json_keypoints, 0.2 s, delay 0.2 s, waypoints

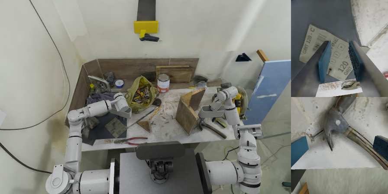R 403 -423 92, -2 1 -100, -2 -100 0, 94. L 477 217 78, 4 9 -100, -36 -93 -9, 25. Camera -103 48 1203, 56 -2 -83, -7 -100 -2
{"right": {"points": [405.9, -423.9, 211.7, 404.1, -366.3, 92.0, 402.3, -480.3, 91.4]}, "left": {"points": [472.5, 206.9, 197.3, 468.5, 196.3, 75.7, 484.9, 238.1, 79.9]}}

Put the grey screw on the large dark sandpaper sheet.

{"left": {"points": [456.6, -9.5, 150.6, 461.6, -57.9, 38.5, 497.4, -29.2, 37.1]}}
